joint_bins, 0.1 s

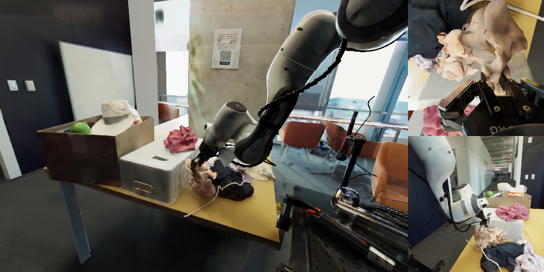R joints -13 51 -2 -101 -44 185 32, 733 -115 144, 50 -9 -86, 4 100 -8, 33. Camera 379 427 503, 48 -82 -31, -85 -52 5

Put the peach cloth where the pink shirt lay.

128 130 128 129 128 128 128 0
